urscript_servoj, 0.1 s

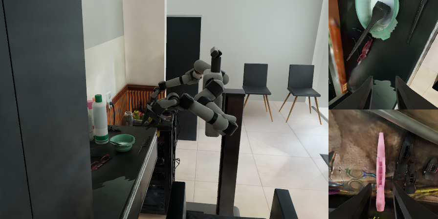R joints -25 61 -26 -81 -27 -9 -70, 459 -427 47, 3 0 -100, 99 14 3, 27. L joints 43 63 92 -119 1 -5 -86, 327 537 339, 60 13 -79, -77 -16 -61, 29. Camera 54 1790 891, 13 -93 -34, -99 -14 0
servoj([-0.4331, 1.0590, -0.4565, -1.4129, -0.4765, -0.1647, -1.2157]) # right
rq_move(178) # right
servoj([0.7518, 1.0924, 1.6051, -2.0758, 0.0110, -0.0913, -1.5077]) # left
rq_move(172) # left

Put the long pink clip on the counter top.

servoj([-0.4272, 1.0536, -0.4566, -1.4057, -0.4805, -0.1622, -1.2079]) # right
rq_move(175) # right
rq_move(169) # left
